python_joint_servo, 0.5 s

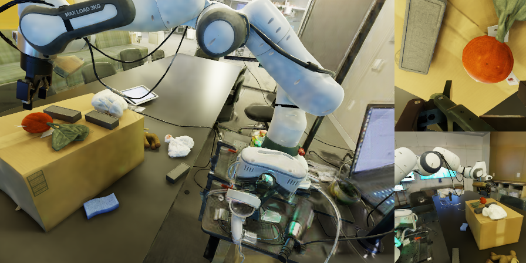R joints 21 53 -9 -59 12 128 -15, 814 241 362, 24 12 -96, -43 91 1, 79. Camera 180 661 691, 17 -84 -52, -95 -28 15
arm.servo_j([0.366, 0.929, -0.155, -1.022, 0.210, 2.237, -0.260])
arm.gripper.move(0.079)

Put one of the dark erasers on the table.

arm.servo_j([0.344, 0.788, -0.249, -1.211, 0.197, 2.140, -0.082])
arm.gripper.move(0.076)
